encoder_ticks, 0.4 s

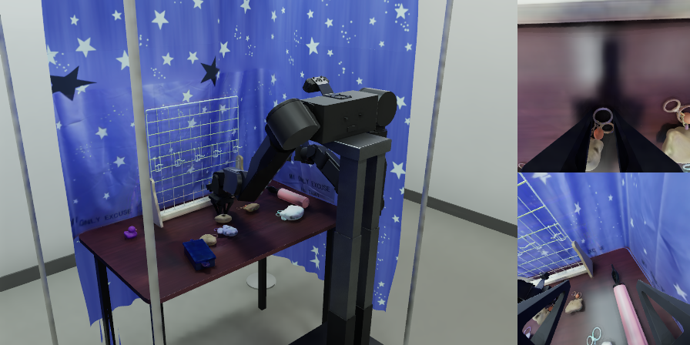R joints 0 -2 -7 -114 -14 -5 44, 445 -235 228, 94 -1 -35, -12 -95 -30, 99. L joints 41 5 -26 37 19 18 -71, 546 73 13, 8 -2 -100, -2 -100 2, 30. Camera -984 1163 881, 72 -61 -34, -65 -76 0
2051,2021,1965,753,1891,1986,2550,99,2519,2109,1756,2465,2262,2253,1235,30

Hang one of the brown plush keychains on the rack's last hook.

2055,2022,1964,754,1889,1987,2546,99,2514,2106,1741,2474,2255,2255,1223,45
